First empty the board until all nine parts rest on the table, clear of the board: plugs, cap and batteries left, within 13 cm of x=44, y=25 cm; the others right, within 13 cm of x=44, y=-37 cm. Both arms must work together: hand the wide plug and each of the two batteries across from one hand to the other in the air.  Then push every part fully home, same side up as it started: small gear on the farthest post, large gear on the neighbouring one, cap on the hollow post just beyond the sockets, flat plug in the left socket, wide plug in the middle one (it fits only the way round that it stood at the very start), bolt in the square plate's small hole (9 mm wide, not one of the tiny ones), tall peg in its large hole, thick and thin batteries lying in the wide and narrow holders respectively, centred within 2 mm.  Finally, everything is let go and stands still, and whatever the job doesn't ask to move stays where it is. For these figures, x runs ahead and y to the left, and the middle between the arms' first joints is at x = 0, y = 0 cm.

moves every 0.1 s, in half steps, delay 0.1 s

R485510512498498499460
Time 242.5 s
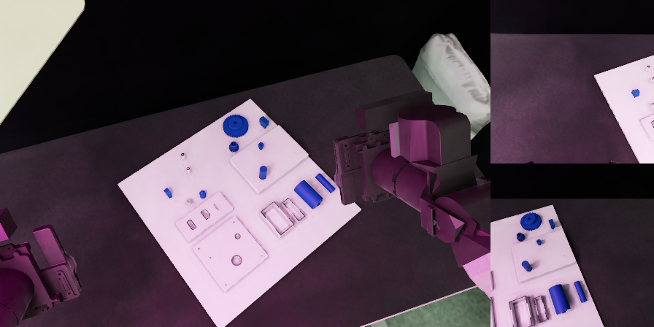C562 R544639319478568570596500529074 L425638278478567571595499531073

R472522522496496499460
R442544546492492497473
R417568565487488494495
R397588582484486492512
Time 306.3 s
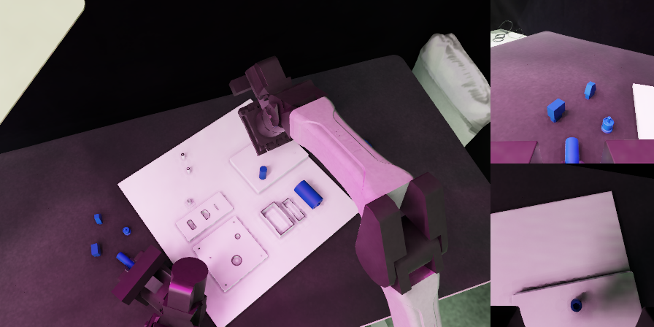C562 R509680354479589540589500545033 L438689292421523556558498582012

L499504496
L501504496
L499504496
L499504496
L501504498
L501504498
L501504498
L501504498
L501504498
L501504498
R494506511 L501500498496500501540
R488514523 L501496498496500501540
R484520530 L501494498498500499536
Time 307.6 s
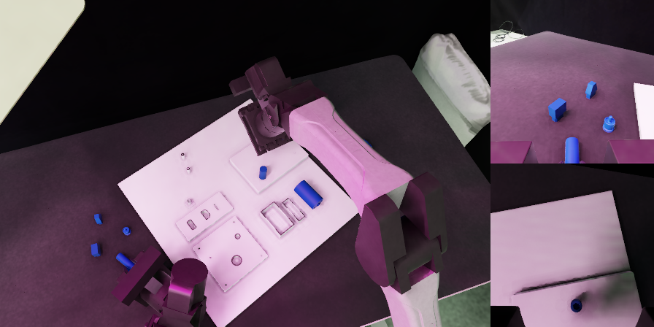C562 R508681354480590540589500545033 L438689291420523556557500582026

R484516530 L503490505503502499514
R489508520 L509468511504504495500
R494500513 L511444512504506493500
R497494509 L520404511504514493500
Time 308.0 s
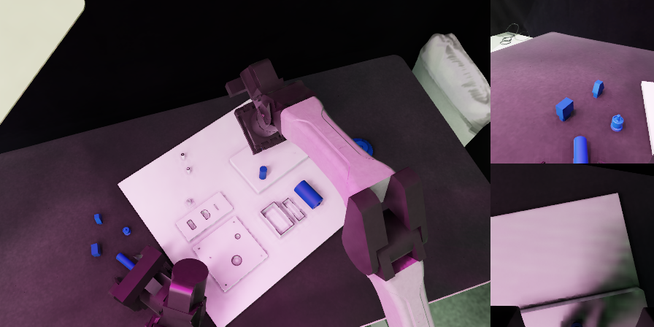C562 R507686358480590538589500545033 L437689289419524554556506582050

R497494509 L528366516511520493500
R497494508 L557376513511546493500
R495494509 L583404504508570496500
R496494507 L607446496503590499500
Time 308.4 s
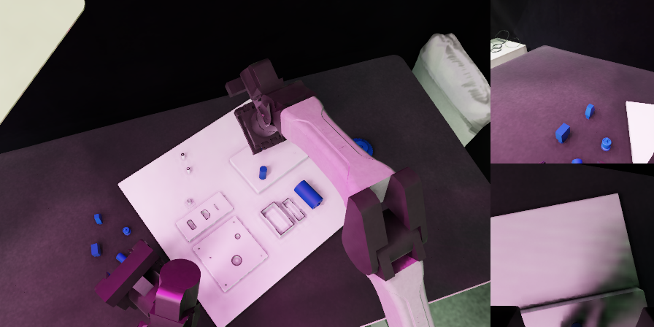C562 R507686358480590538589500545033 L441672288429524566568501573050

R496494507 L617464497502600501500
R497494508 L625456506508604496500
R497494508 L632442510513606494500
R497494508 L634436509516604491500
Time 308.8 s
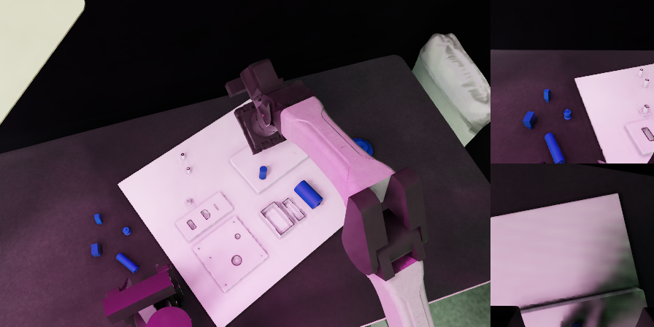C562 R507686358480590538589500545033 L454672283465530589594506535050

R496494507 L632440504515602492500
R496494507 L619450498513594494500
R496496505 L606458491510586495500
R499496502 L590464488508574496500
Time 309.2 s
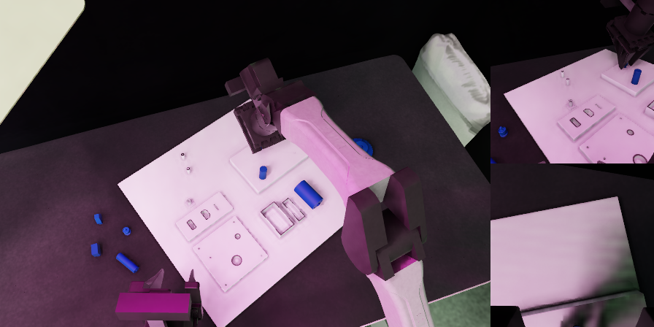C562 R506685359480590540589500545033 L470667283508529596600502491050

L583468486508566496500
L570472487508556496500
L560468491510548495500
L543472498510532495500
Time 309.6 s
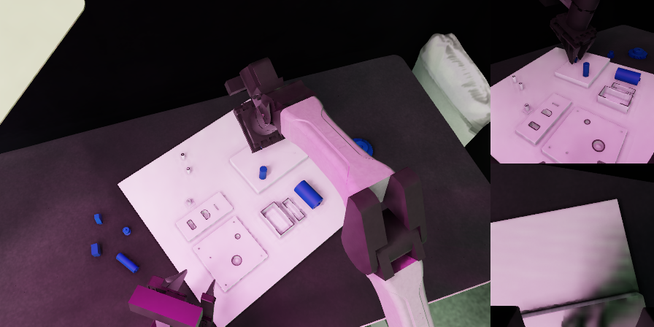C562 R506685359479589540589500545033 L478667281531530590594501467050

L531478502510522495500
L519478506510512495500
L514472509512508496500
L509466511515504494500
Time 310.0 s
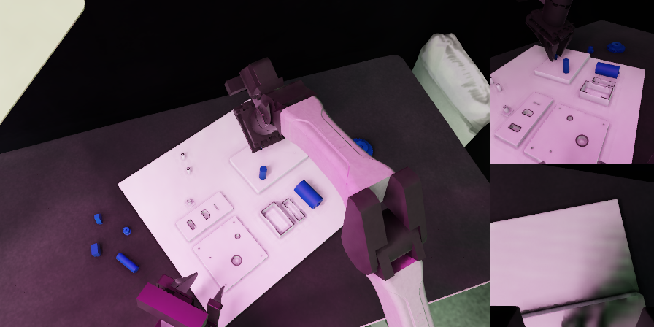C562 R506685359479589540589500545033 L481669280541532586590500457050

L509464511515502494500
L506464513515502494500
L506466513515502494500
L507468511513502494500
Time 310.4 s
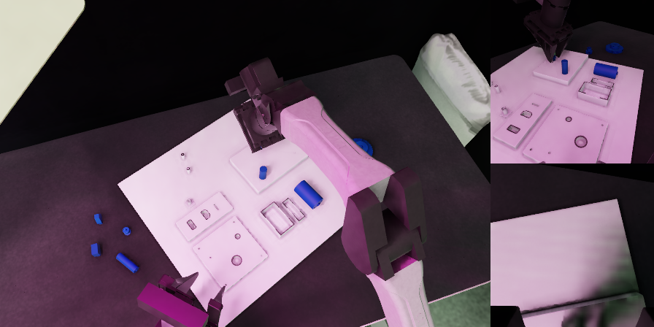C562 R506685359479589540589500545033 L482668280542530586590500456050

L504474508510500495500
L503482505505500497500
L501488503
L500492500
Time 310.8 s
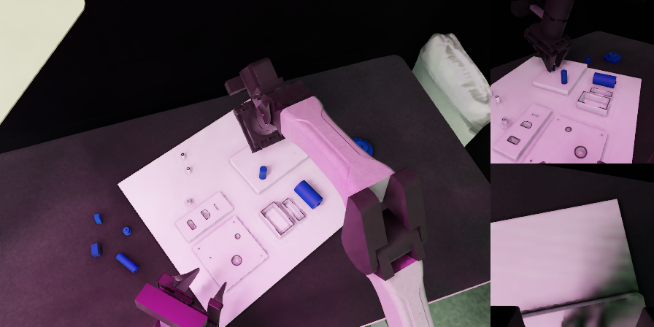C562 R506685359479589540589500545033 L482666281542526587590501456050

L500494500
hold
hold
hold
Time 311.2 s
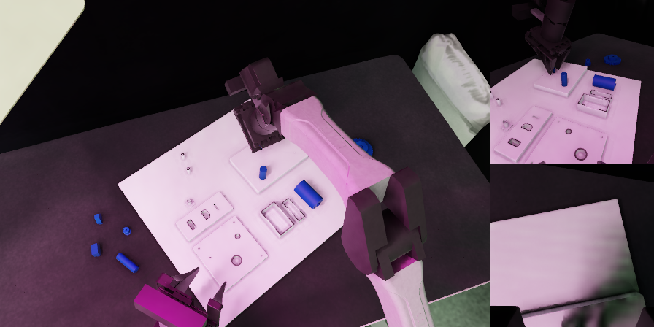C562 R506685359479589540589500545033 L482665281543525587590501456050

hold
R500498500497500501467
R500498500499500502467
R499498502499500502481
R497504501500500500492
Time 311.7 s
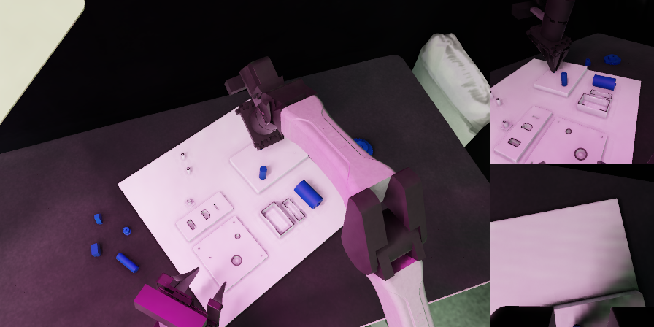C562 R506685359479590539589501545010 L482665281543526587590501456050

R497504501500500500492
R497504501500500500492
R499504502
R499504502
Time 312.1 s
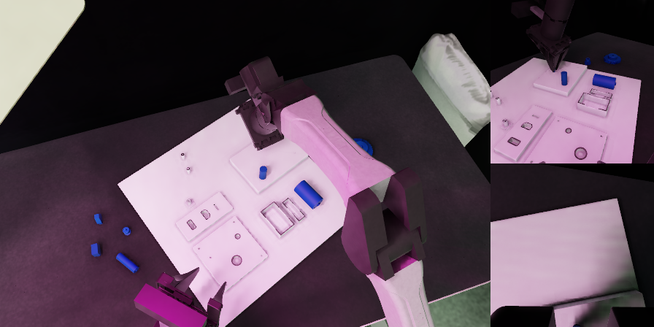C562 R506685359479590539589501545010 L482665281543526587590501456050

R499504502
hold
R499478502
R499454502
R511414499507502504492
R522384497514504509492
R580414482513516506492
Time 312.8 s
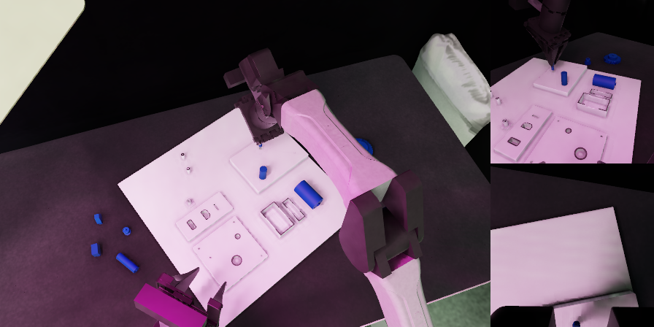C562 R506679359479589540589501545010 L482665281543526587590501456050

R634438471509526505492
R666478471503534503492
R666504490506536502492
R638520498506532502492
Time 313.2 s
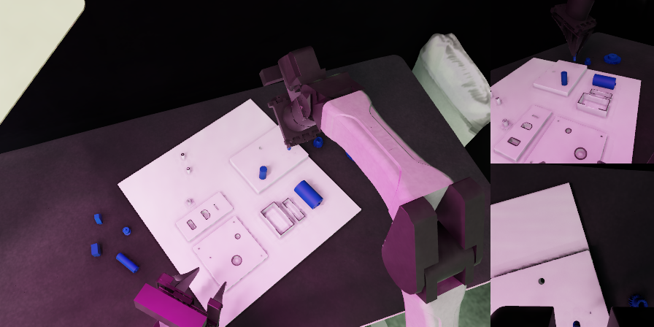C562 R529675353485590542595502532010 L482665281543526587590501456050

R614524492504526499492
R591514492506520500492
R579506497508516501492
R551506500512510502492
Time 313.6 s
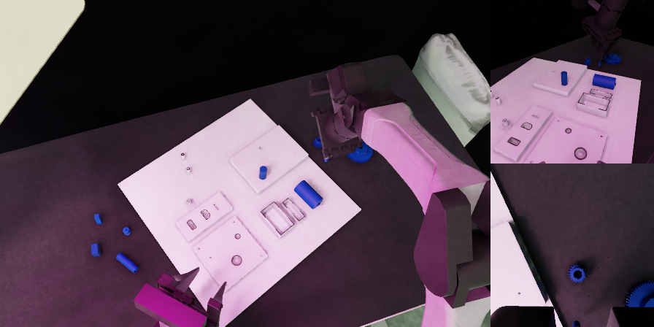C562 R546684350491592539598502519010 L482665281543526587590501456050

R534512505512506502492
R515510505513502500492
R504502506511500499492
R504504506509500499492
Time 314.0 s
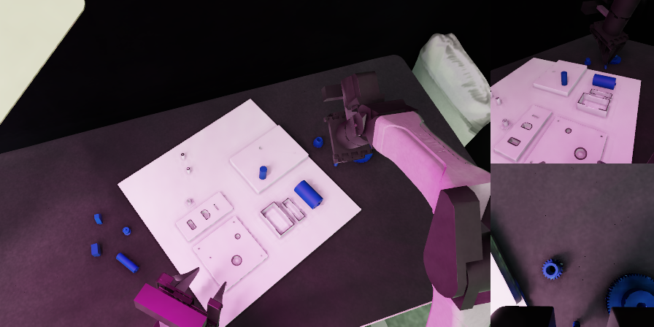C562 R550687351492591541599502516010 L482665281543526587590501456050

R503508503506500500492
R504508499
R504508495
R506508494
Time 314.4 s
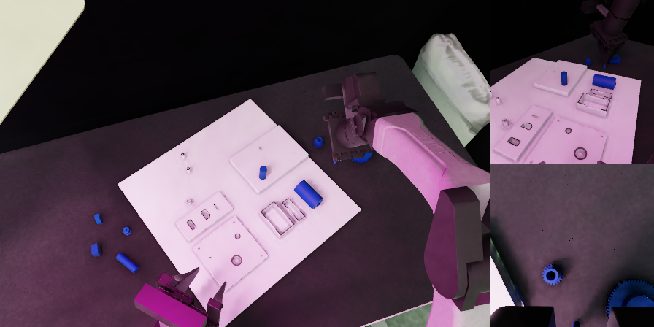C562 R550687352491590543599502516010 L482665281543526587590501456050

R506508494
R506508494
R504508493
R504508493
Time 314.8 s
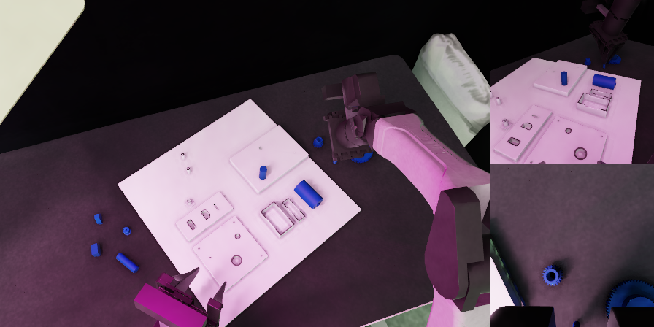C562 R550687352491589544599502516010 L482665281543526587590501456050

R504508493
R504508493
R504508493
R504508493
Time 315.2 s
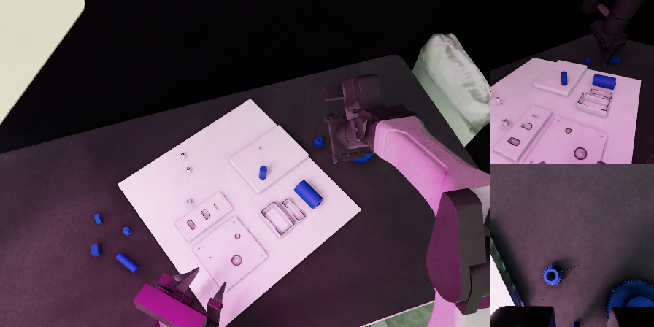C562 R550687352491589545599502516010 L482665281543526587590501456050

R504508493
R504508493
R504502493496500499540
R504498493496500499540
R504496493496500499537
R503490499498500499516
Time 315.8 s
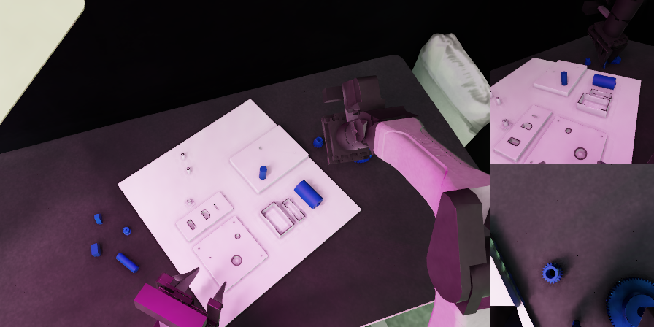C562 R550687351491589545599502516053 L482665281543526587590501456050

R497472491496496499500
R493456483493492496500
R479434461485478493500
R463412447482466490500
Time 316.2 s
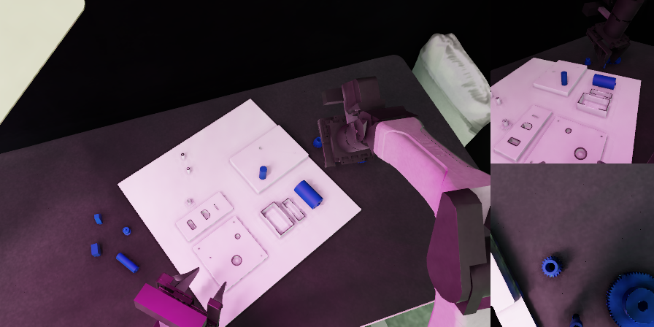C562 R551687348492591540598501518051 L482665281543526587590501456050

R449398430479454489500
R437392411473446487500
R438396401471444486500
R447400400468446487500
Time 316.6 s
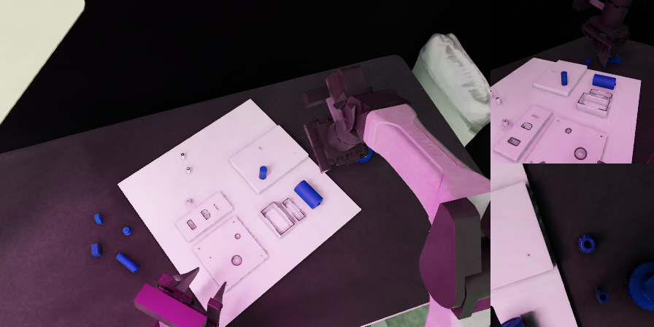C562 R542677340491596527592498540051 L482665281543526587590501456050

R458426404470452488500
R465450408472456489500
R479492430480468491500
R489520452487478496500
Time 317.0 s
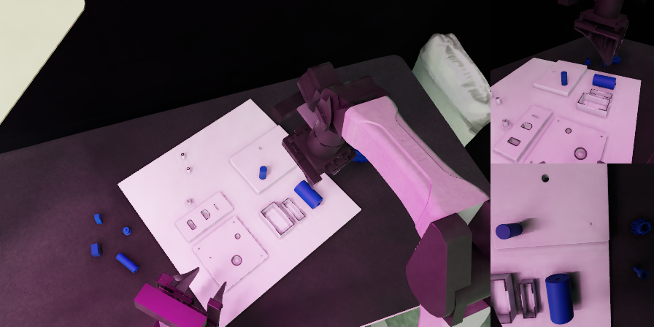C562 R535672328492599512580499560051 L482665281543526587590501456050

R496532473492488497500
R494528492499494502500
R489512509507496504500
R487506515509498505500
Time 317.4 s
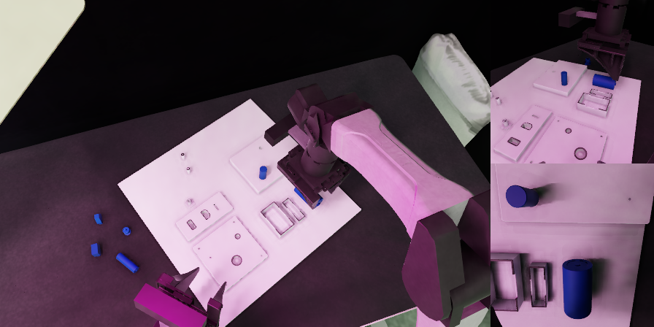C562 R536679323495600505578501563051 L482665281543526587590501456050

R487496513509498505500
R488490511507498504500
R489486509505498504500
R489484507505498504500
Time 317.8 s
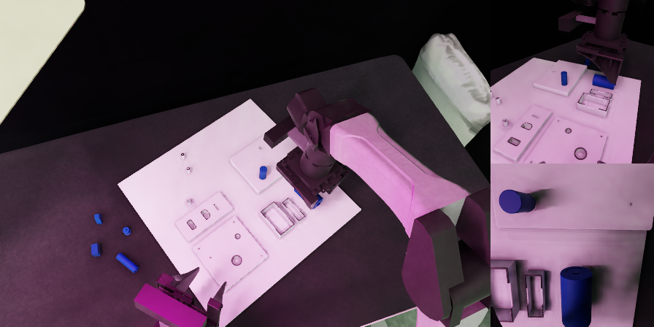C562 R535681324494600506578501563051 L482665281543526587590501456050

R490484505
R490484505
R492484504
R494484504
R496484505
R496484505
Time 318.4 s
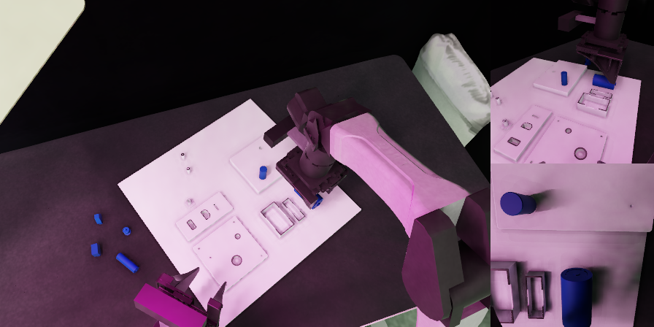C562 R535681324493600507578501563051 L482665281543526587590501456050

R496484505
R499486504
R499490502
R501496498
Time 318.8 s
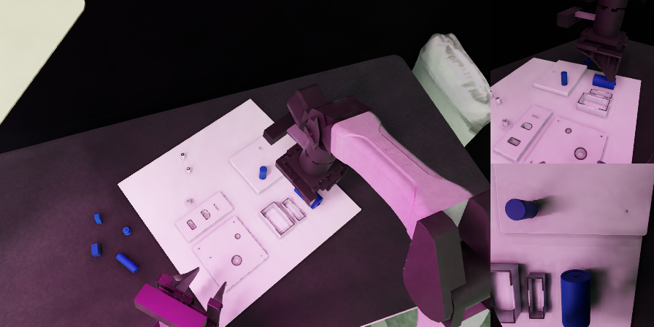C562 R534680325492599509578501563051 L482665281543526587590501456050

hold
R501502496
R501502496
hold
hold
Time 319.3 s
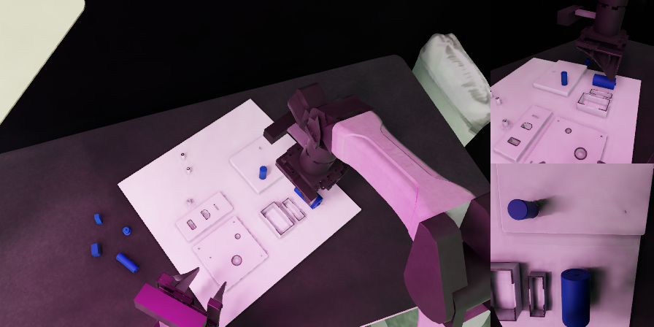C562 R534679325492599509578501563051 L482665281543526587590501456050

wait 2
R492512510
R483520520
R476530528
R471546530
R475560523492500497500
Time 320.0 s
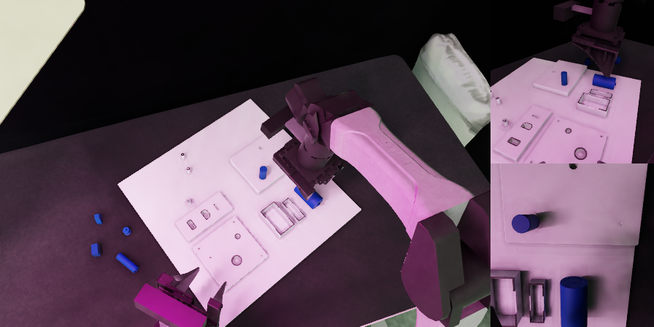C562 R532678329491599511577500564051 L482665281543526587590501456050

R478564520492502497500
R485556514
R490548511
R491538508
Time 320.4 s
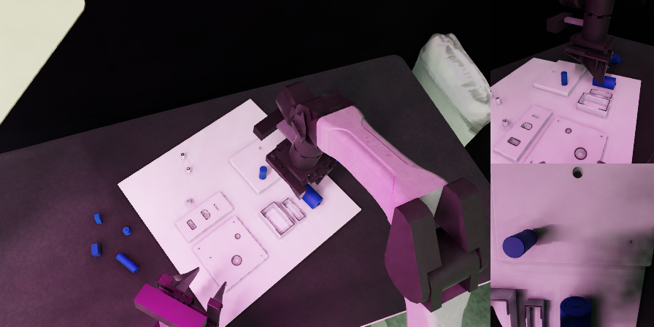C562 R530684330492599509576501564051 L482665281543526587590501456050

R492534506
R495534503
R496534501
R496534499
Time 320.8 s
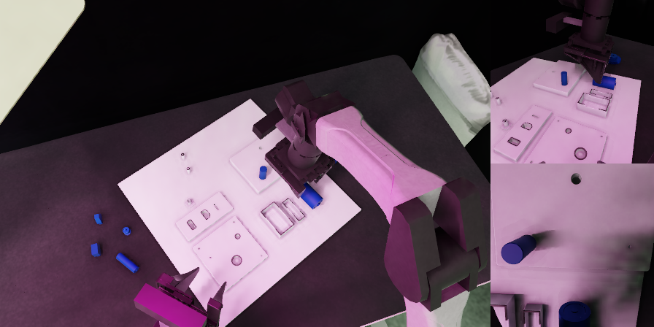C562 R530684331491599510576500564051 L482665281543526587590501456050

R496534499
R496530499
R499520497
R499510497
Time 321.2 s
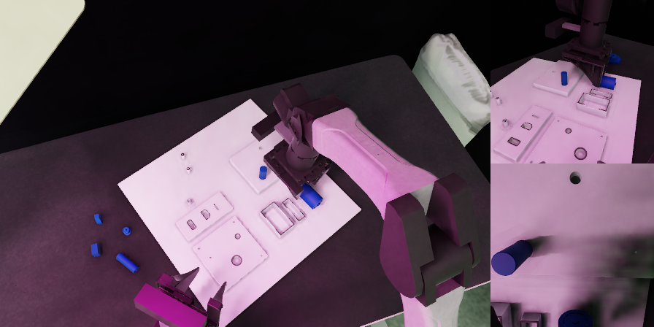C562 R529688331492599508577501563051 L482665281543526587590501456050

hold
hold
R501500496
R501500496
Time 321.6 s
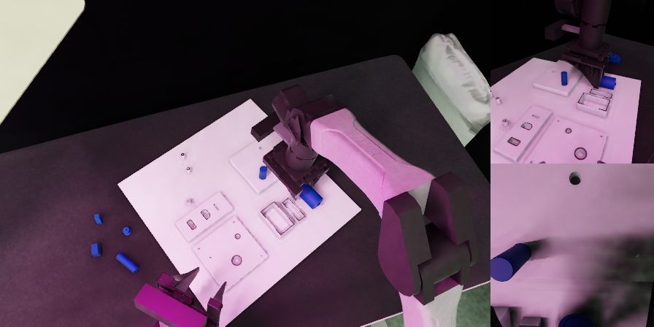C562 R529688331492599508578501563051 L482665281543526587590501456050

R501500496
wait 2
R503498499500498500460
R503498499500498500460
R501498498500498500463
R502498501501500498472
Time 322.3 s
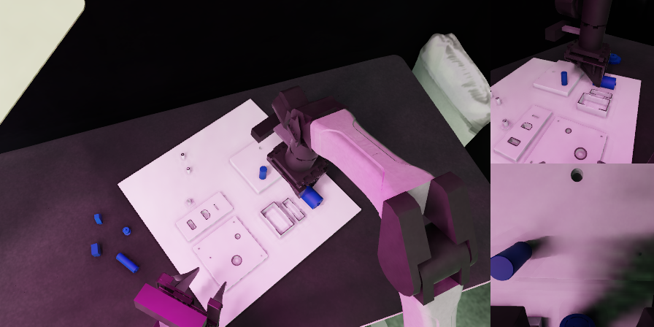C562 R529688331492599508577501563029 L482665281543526587590501456050

R502498501501500498472
R502498501501500498472
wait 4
R499474497
R499450497
R474430477500522500490
R448418461503544503490
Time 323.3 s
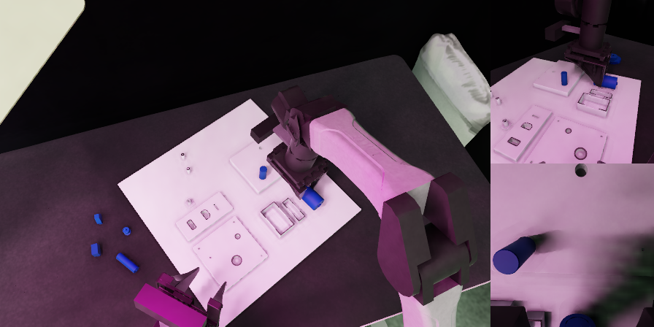C562 R529686330493600506578502563029 L482665281543526587590501456050

R424422437503568503490
R412424422503582503490
R408426423507592504490
R412432424507600504490
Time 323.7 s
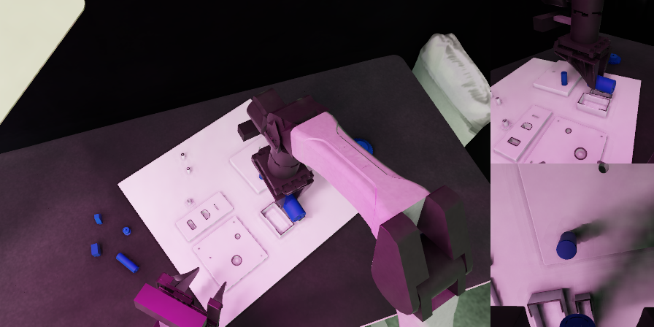C562 R517679320496600507591501541029 L482665281543526587590501456050

R417438428505600504490
R422444432503600503490
R430448439503592503490
R433446448507586504490
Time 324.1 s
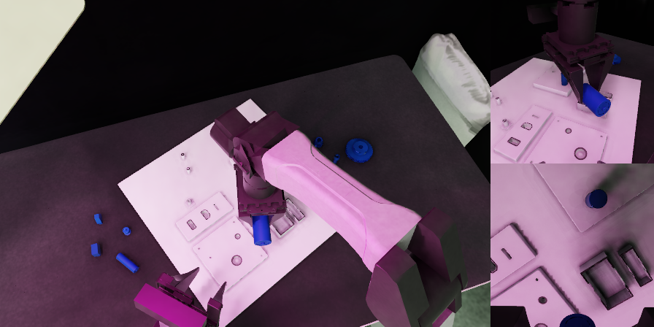C562 R503674307501600508600499501029 L482665281543526587590501456050

R442448459509576505490
R448452466509568505490
R461466478509556505490
R470482488508544507490
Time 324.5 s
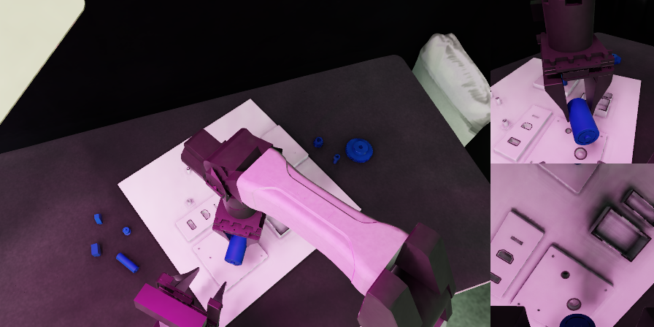C562 R494671297506600508594497466029 L482665281543526587590501456050

R484490499508530507490
R494496506506520506490
R497492509506512506490
R494486513508508507490
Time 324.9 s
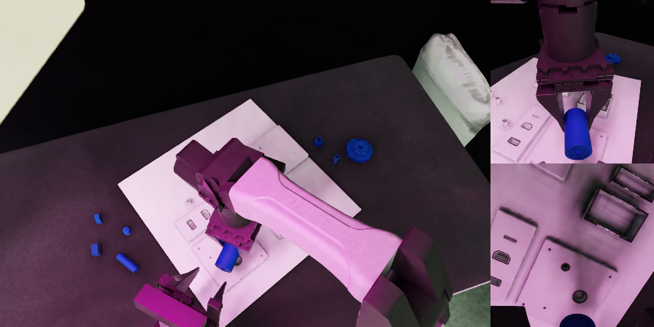C562 R492673296508599507590496456029 L482665281543526587590501456050

R494482513508506507490
R494482511508504507490
R496482511508504507490
R496482511506504506490
